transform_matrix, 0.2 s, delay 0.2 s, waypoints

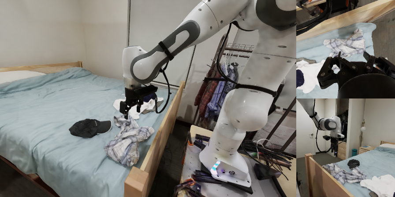R 458 74 237, -5 0 -100, 23 97 -1, 88. Camera 191 527 587, 35 -84 -41, -90 -42 10
matrix: -0.971 0.232 -0.054 0.458 0.233 0.973 -0.001 0.074 0.052 -0.014 -0.999 0.237; gripper: 0.088

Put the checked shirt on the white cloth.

matrix: -0.965 0.261 -0.023 0.516 0.261 0.965 -0.006 0.049 0.021 -0.012 -1.000 0.217
